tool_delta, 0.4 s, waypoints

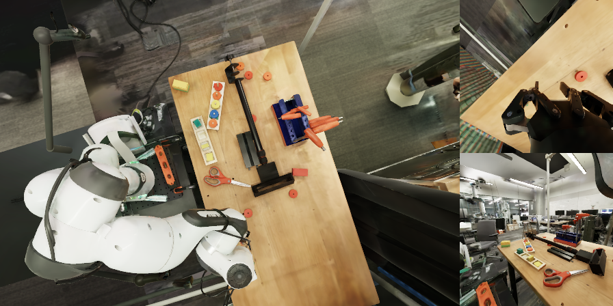R 31 1010 -294, 1 100 -2, 42 2 91, 54. Camera 1072, 0 100 6, 100 1 0

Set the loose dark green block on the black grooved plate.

R412416504498503471501
